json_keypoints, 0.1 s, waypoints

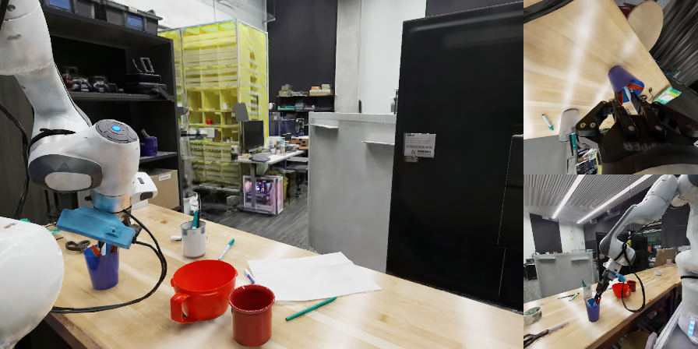R 373 318 116, 19 50 -85, -53 78 34, 30. Camera -38 -386 442, 82 53 -21, 54 -84 -1
{"arm": {"points": [350.5, 258.0, 217.2, 386.5, 298.2, 107.1, 360.0, 337.5, 124.3]}}

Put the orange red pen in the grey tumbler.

{"arm": {"points": [349.1, 257.5, 219.6, 377.3, 309.8, 114.9, 366.8, 325.5, 121.8]}}
